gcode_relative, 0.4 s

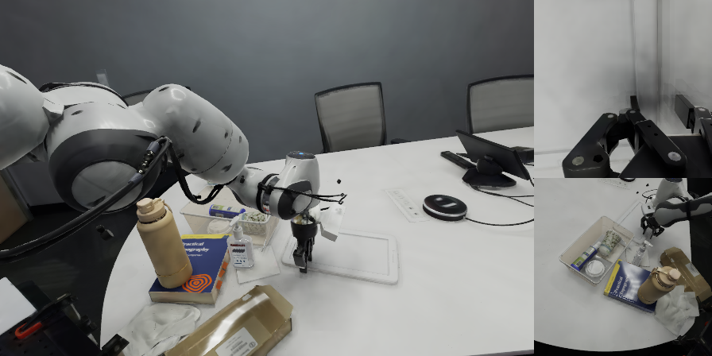R 670 -248 21, -2 -1 -100, -99 -17 2, 47. Camera 118 -541 634, 72 52 -46, 54 -84 -10

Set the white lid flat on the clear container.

G91 G1 X0.0 Y0.5 Z-0.3 A-0.2 B0.0 C0.3 S46.9
